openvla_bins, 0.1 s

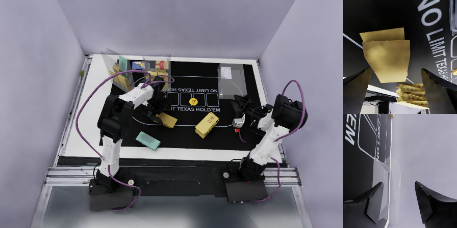R 343 -75 1032, -81 -49 32, -2 -52 -85, 57. L -38 11 1013, 13 49 86, 46 -80 38, 86. Camera 933, 2 -48 -88

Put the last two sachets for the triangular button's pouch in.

128 128 128 128 128 128 165 128 129 129 128 128 128 255
